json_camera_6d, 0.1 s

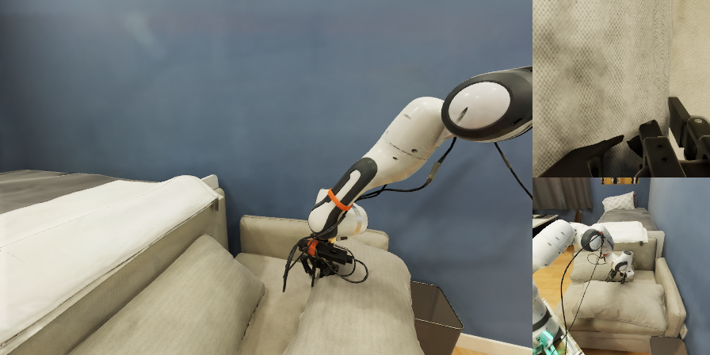R 177 377 763, -12 98 14, -91 -16 38, 17. Camera 714, -3 -97 -23
{"arm": {"position": [0.177, 0.377, 0.763], "rotation": [-0.395, 0.083, -0.915, -0.911, -0.163, 0.379], "gripper": 0.017}}

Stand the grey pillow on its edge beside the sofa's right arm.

{"arm": {"position": [0.177, 0.372, 0.765], "rotation": [-0.404, 0.081, -0.911, -0.908, -0.157, 0.388], "gripper": 0.000}}
